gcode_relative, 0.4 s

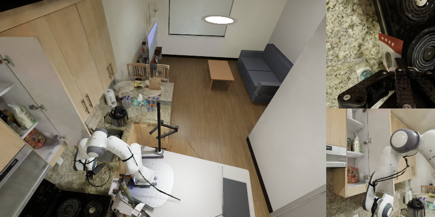R 462 110 286, 14 34 -93, 16 92 36, 0. Camera -386 570 1858, 17 -70 -69, -97 -23 0

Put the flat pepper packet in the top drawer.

G91 G1 X-78.8 Y-40.8 Z-96.5 A-5.7 B14.8 C-39.4 S0.4
